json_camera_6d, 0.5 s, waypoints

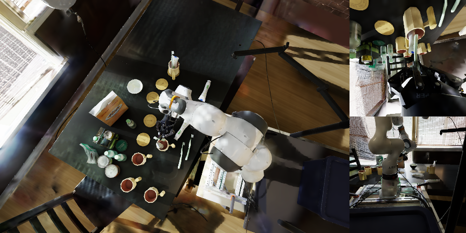R -87 127 1108, -43 83 35, 81 53 -26, 11. Camera 1337, 0 -24 -97
{"arm": {"position": [-0.087, 0.127, 1.108], "rotation": [0.400, -0.167, 0.901, 0.809, 0.526, -0.262], "gripper": 0.011}}

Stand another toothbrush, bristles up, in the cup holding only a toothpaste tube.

{"arm": {"position": [-0.087, 0.135, 1.108], "rotation": [0.363, -0.152, 0.919, 0.832, 0.497, -0.247], "gripper": 0.000}}
